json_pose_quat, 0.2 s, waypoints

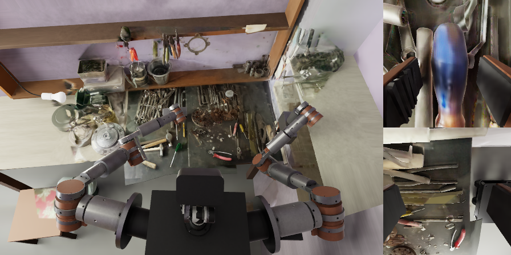R 461 -447 184, 1 1 -100, -100 0 -1, 72. L 690 143 34, 43 4 -90, 11 -99 1, 48. Camera -149 17 1300, 51 1 -86, 3 -100 0
{"right": {"position": [0.461, -0.447, 0.184], "rotation": [0.007, -0.706, 0.709, 0.002], "gripper": 0.072}, "left": {"position": [0.690, 0.143, 0.034], "rotation": [0.009, -0.973, -0.056, -0.222], "gripper": 0.048}}

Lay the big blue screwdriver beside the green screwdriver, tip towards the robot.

{"right": {"position": [0.460, -0.449, 0.183], "rotation": [0.006, -0.705, 0.709, 0.002]}, "left": {"rotation": [0.010, -0.973, -0.057, -0.223], "gripper": 0.047}}
